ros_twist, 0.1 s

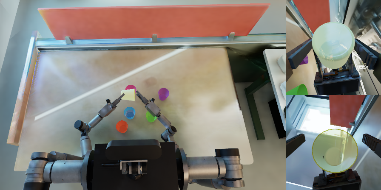R 453 -14 238, 73 67 14, 20 -1 -98, 92. L 447 79 232, 62 -75 22, -33 1 94, 62. Camera -23 -19 1367, 38 -2 -92, -3 -100 1

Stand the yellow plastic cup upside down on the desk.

right_twist: {linear: {x: 0.041, y: -0.025, z: 0.011}, angular: {x: -0.63, y: -0.13, z: 0.17}}
right_gripper: {position: 0.092}
left_twist: {linear: {x: 0.032, y: 0.084, z: 0.014}, angular: {x: 0.68, y: -0.02, z: 0.02}}
left_gripper: {position: 0.050}
